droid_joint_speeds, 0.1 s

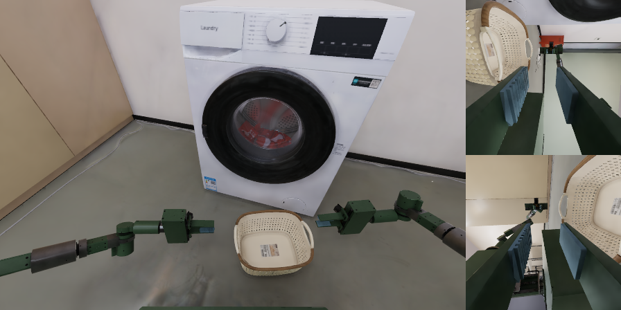R joints 138 -38 -153 -68 -22 -78 164, 494 -313 269, -4 100 -8, 0 -8 -100, 33. L joints -109 -54 161 -90 28 -34 -143, 472 81 267, 6 -99 -9, 1 -9 100, 31. Torso joints 155. Base. Camera 139 -2 893, 75 1 -66, 0 -100 0

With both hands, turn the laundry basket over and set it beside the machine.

[0.00, 0.00, 0.00, 0.00, 0.00, 0.00, 0.00, 0.62, 0.00, 0.00, 0.00, 0.00, 0.00, 0.00, 0.00, 0.64, 0.000, 0.006, -0.050, 0.02]
